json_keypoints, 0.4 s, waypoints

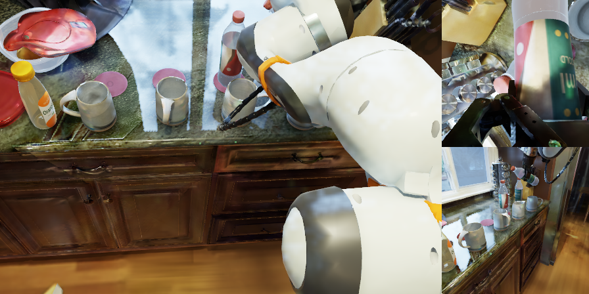R 694 1 467, 48 -33 -81, -63 51 -58, 63. Camera -27 197 1091, 54 -4 -84, 7 -99 9
{"arm": {"points": [636.8, 41.1, 564.6, 720.4, -20.0, 491.2, 668.1, 22.0, 443.1]}}

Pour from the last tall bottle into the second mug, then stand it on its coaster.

{"arm": {"points": [625.7, 123.4, 549.8, 692.1, 60.6, 469.2, 661.5, 74.1, 444.3]}}
